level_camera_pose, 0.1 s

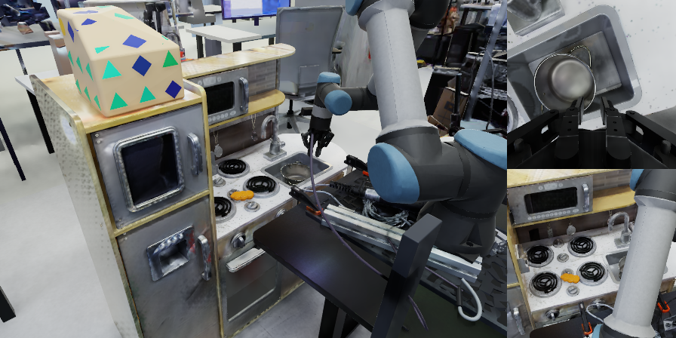R 238 629 1150, -9 100 -2, 94 9 32, 24. Camera 703, 0 52 85, 100 0 0
R559657538491600498594509532024

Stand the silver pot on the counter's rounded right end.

R558664539491600498594509532024
